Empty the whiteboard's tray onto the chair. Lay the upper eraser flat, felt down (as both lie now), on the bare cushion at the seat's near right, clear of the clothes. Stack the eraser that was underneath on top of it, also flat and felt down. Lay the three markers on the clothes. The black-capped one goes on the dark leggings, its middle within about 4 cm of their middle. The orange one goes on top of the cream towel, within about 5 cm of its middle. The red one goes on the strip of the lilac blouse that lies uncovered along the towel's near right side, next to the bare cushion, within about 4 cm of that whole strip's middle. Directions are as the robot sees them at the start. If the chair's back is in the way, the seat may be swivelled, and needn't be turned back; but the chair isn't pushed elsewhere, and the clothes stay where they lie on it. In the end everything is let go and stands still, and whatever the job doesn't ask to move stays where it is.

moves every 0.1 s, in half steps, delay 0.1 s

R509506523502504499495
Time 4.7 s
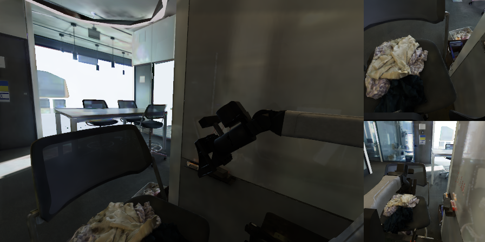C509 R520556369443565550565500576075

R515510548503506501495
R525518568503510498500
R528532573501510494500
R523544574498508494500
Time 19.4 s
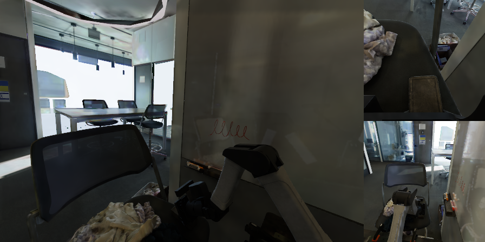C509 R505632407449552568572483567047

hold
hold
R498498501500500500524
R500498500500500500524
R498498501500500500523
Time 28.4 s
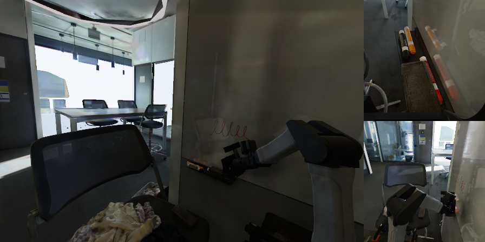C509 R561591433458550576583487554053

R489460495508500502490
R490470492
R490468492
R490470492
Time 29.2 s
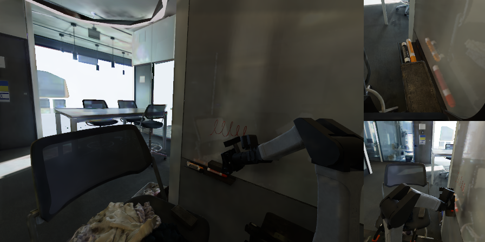C509 R559584433458546578583484554053

R501506497
R501506497
R501506497
R501504497
R501504497
R501504497
R501504497
R501504497
R478504481
R456504464
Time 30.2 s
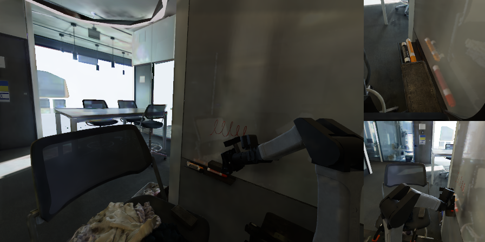C509 R559585432458546578583485553053

R438502455502500499490
R434494456506502501490
R440494461507506500490
R445500462506508498490
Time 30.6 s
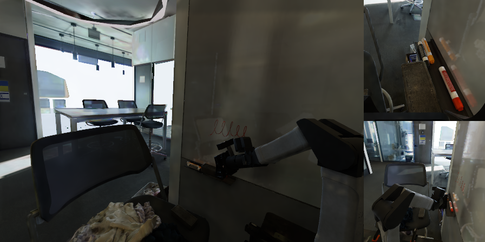C509 R548586424456547577581484556053

R446510464506508498490
R446516464504508499490
R450524466504508499490
R450528469504508499490
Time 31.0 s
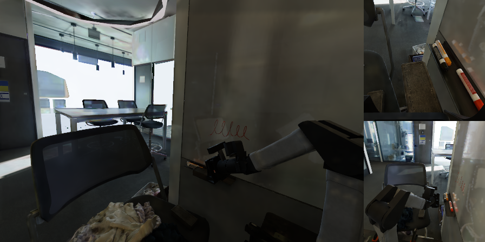C509 R536588416456545578581482556053

R451536471504508499490
R452546472503508498490
R454562471499508496490
R455576470495510493490
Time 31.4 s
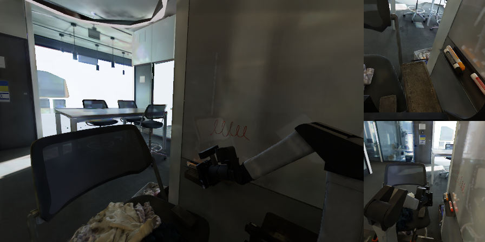C509 R526589410455540580581480555053

R457582469495508493490
R456580472497508495490
R464584476498508494490
R468590478498508494490
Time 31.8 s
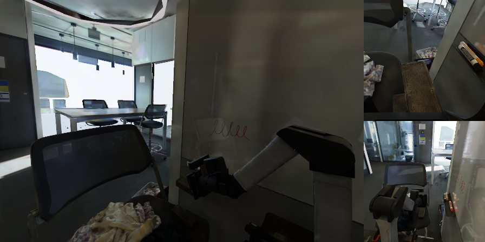C509 R516598405456539581581479555053

R482600484495508493490
R494604487495506493490
R503582493495506493490
R508576494494504492490
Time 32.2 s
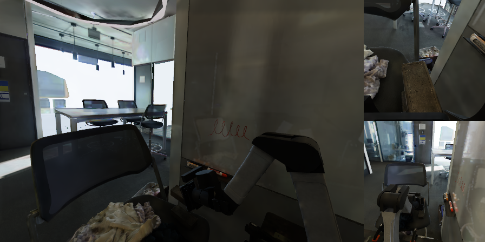C509 R511609402457539582582478553053

R504566499497504495490
R503566498
R507566495494502495490
R505558494495500496490
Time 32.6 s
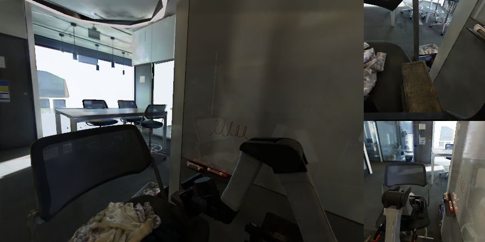C509 R512616402459539582583478552053

R504548495
R504548495
R504548495497500495490
R504548495497500495490
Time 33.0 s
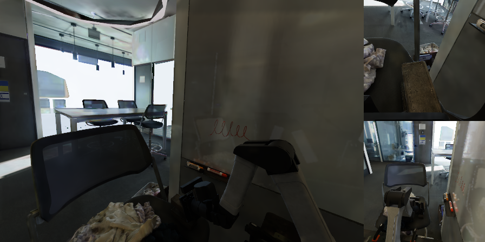C509 R512620402459539583583478551053

R505548497497500495490
R504542495497500495490
R504534495497500495490
R505528497
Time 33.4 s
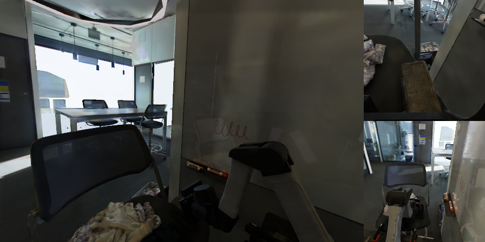C509 R512623402459540582583478552053

R503526498
R502526496
R502526496
R503522498
R500510500
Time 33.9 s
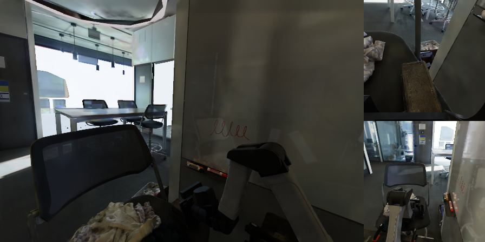C509 R512625401460541582583477552053

R500504500
hold
hold
hold
R498500501500500500523
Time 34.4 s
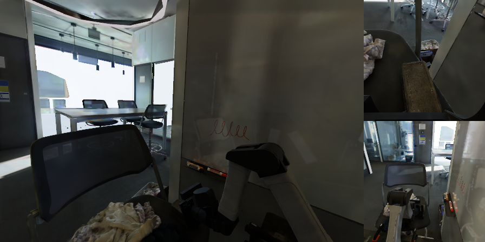C509 R512626401460541582582477552052

R498500501500500500523
R498500501500500500522
hold
R497496502
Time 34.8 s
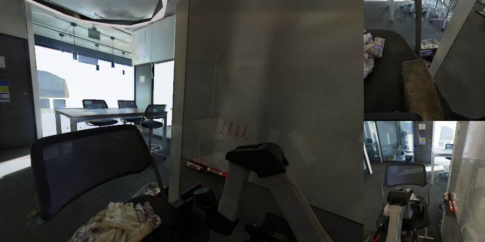C509 R513627401460541582582477552075

R497496502
R497496502
R499470498
R503442493
R503410493
R499378498508500509500
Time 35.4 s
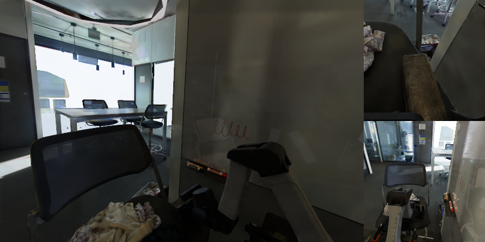C509 R514626400462546580581476553074

R504380499506500508500
R511396498503500505500
R514406517499498506461
R513406540497496507461
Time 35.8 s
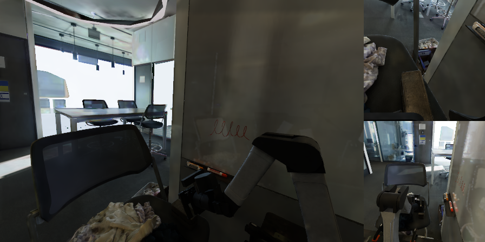C509 R515611399462546580581476553067

R510404561497492509477
R512402574497492509500
R512408574496488508507
R510410571496486508500
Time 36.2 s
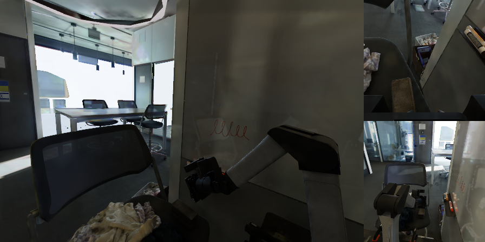C509 R518603407462553576581479555036

R508412569496484508500
R510414571494484509500
R511422570493484507500
R514434570491486504500
